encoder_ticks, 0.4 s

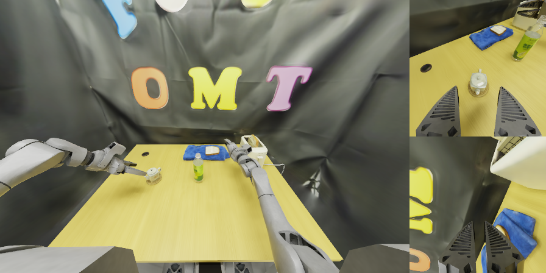R joints -62 5 3 -87 69 -18 -10, 622 -142 166, 97 19 -18, -11 -32 -94, 27. L joints 86 66 -21 -104 -31 46 -52, 372 398 142, 50 -40 -77, -62 -79 0, 103. Base. Camera -118 26 648, 86 -1 -50, -1 -100 1
1338,2101,2084,1056,2831,1845,1934,27,3029,2802,1814,866,1697,2577,1456,103,0,0,2048

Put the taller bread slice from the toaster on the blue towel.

1336,2102,2084,1055,2831,1845,1934,28,3029,2802,1814,866,1697,2577,1456,105,0,0,2048
